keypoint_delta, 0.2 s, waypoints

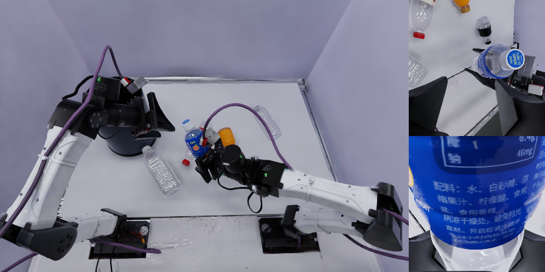R 2 661 298, -68 49 54, 65 6 76, 54. L -117 527 343, 68 63 39, 71 -70 -11, 64. Camera 856, 1 85 52, 100 -1 0

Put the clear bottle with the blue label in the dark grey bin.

R500500500527503531473498469 L520484495499502497503489512
